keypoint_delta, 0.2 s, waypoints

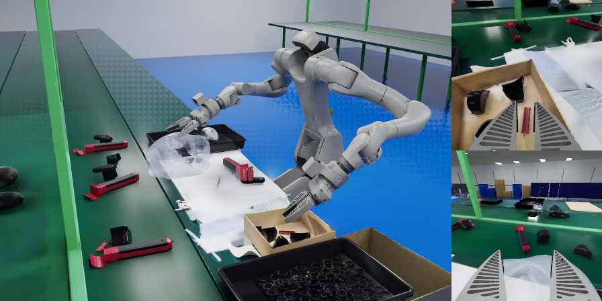R -229 632 1971, -76 37 -53, -56 1 83, 96. L 206 730 1365, -70 71 -2, -4 -1 100, 31. Camera 803, 0 34 94, 100 0 0

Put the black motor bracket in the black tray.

R463499488500502499499503509 L498492504493494500496495492
